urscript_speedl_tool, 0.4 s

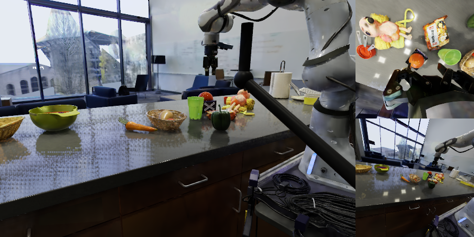R 187 64 1269, 1 100 -1, -53 0 -85, 87. Camera 279, 0 24 97, 100 0 0

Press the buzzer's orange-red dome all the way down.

speedl(in_tool([0.000, 0.000, 0.000, 0.00, 0.00, 0.00]), a=5)
rq_move(0)
